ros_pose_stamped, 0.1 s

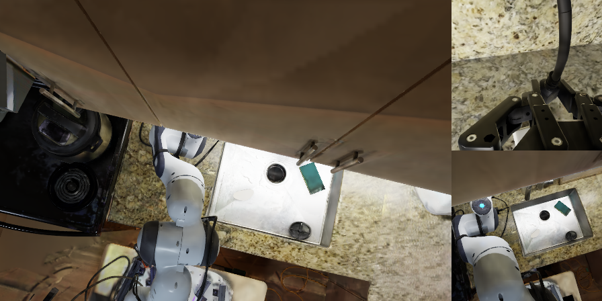R 768 104 287, 52 24 -82, -6 97 25, 23. Camera 329 -133 1761, 17 4 -98, 22 -98 0
pose: {position: {x: 0.7684, y: 0.1036, z: 0.2874}, orientation: {x: 0.005, y: 0.953, z: 0.129, w: 0.274}}
gripper: {position: 0.0225}

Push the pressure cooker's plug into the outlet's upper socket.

pose: {position: {x: 0.7712, y: 0.0967, z: 0.3227}, orientation: {x: 0.030, y: 0.939, z: 0.191, w: 0.283}}
gripper: {position: 0.0004}
